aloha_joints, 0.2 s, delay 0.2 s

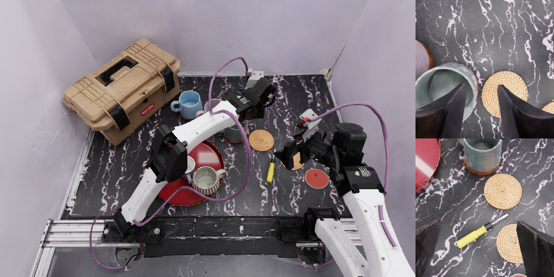R joints 0 40 37 -29 -36 -19, 233 -217 204, 70 58 -42, 64 -77 0, 90. L joints -52 135 129 -40 -26 -34, 415 -129 153, 73 -21 -65, -17 -98 11, 36. Camera -126 22 852, 51 2 -86, 0 -100 -3
[-0.905, 2.363, 2.248, -0.696, -0.460, -0.589, 0.39, -0.002, 0.693, 0.652, -0.508, -0.624, -0.336, 0.99]

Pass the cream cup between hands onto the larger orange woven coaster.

[-0.869, 2.160, 2.013, -0.745, -0.411, -0.537, 0.29, -0.002, 0.693, 0.652, -0.508, -0.624, -0.336, 1.00]
